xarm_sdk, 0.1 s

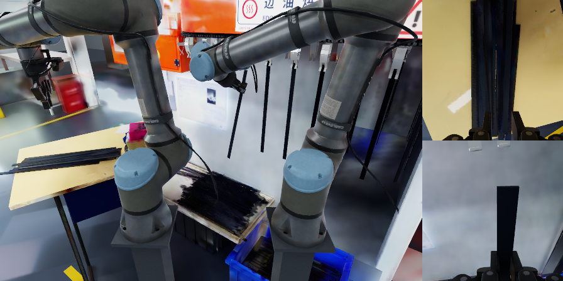R 496 -79 271, 65 -49 -58, -64 -76 -7, 15. L 350 681 260, 0 0 -100, -95 -30 0, 24. Camera -552 -14 577, 88 6 -46, 5 -100 -2
right.set_servo_cartesian([496.1, -78.7, 270.6, -172.6, -54.4, -46.3])
right.set_gripper_position(142)
left.set_servo_cartesian([350.0, 680.8, 259.6, 179.9, 0.1, -72.7])
left.set_gripper_position(230)

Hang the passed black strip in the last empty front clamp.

right.set_servo_cartesian([516.4, -90.6, 279.8, -179.9, -64.2, -34.7])
right.set_gripper_position(5)
left.set_servo_cartesian([350.0, 680.9, 259.4, 179.9, 0.2, -72.6])
left.set_gripper_position(228)
